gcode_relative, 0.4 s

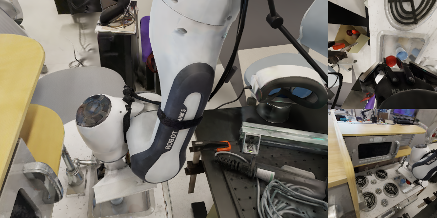R 543 -115 48, -10 -16 -98, 98 13 -12, 42. Camera 487 277 697, -7 -71 -70, -99 10 0

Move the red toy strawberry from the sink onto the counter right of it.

G91 G1 X-0.3 Y0.7 Z-1.1 A0.0 B0.0 C0.0 S1.7
